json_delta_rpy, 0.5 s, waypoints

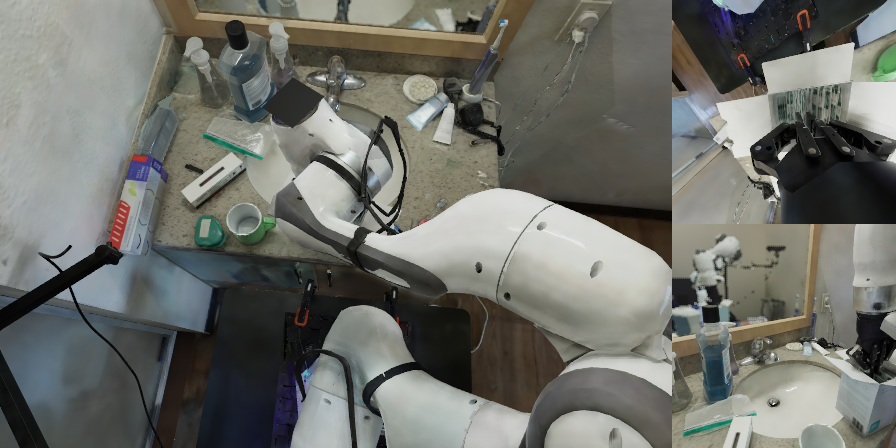R 331 29 129, -8 -20 -98, 37 90 -22, 13. Camera 43 26 909, 33 1 -94, 8 -100 1

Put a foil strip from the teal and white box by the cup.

{"arm": {"position": {"x": -3.1, "y": 6.7, "z": 2.8}, "rotation": {"roll": 5.0, "pitch": -1.4, "yaw": 1.5}, "grip": 0.00}}
